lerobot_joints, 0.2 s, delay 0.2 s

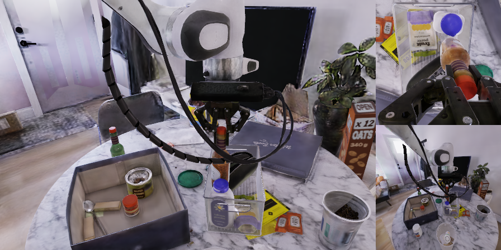R joints -2 24 -8 -106 4 130 -41, 628 -103 240, -2 0 -100, -49 87 1, 26. Camera 148 -410 589, 67 58 -47, 63 -77 -6
{"j1.pos": -2.3, "j2.pos": 24.0, "j3.pos": -7.6, "j4.pos": -105.6, "j5.pos": 3.9, "j6.pos": 129.7, "j7.pos": -41.3, "grip.pos": 30}

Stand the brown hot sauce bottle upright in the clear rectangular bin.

{"j1.pos": -3.0, "j2.pos": 28.3, "j3.pos": -7.1, "j4.pos": -108.2, "j5.pos": 5.4, "j6.pos": 137.6, "j7.pos": -43.1, "grip.pos": 0}
